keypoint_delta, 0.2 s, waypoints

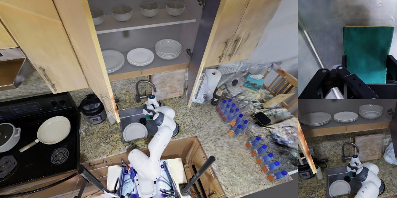R 29 1551 1017, -1 100 0, -9 0 -100, 66. Camera 1596, 0 77 63, 100 0 0

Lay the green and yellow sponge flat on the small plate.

R499493496500500473505500525
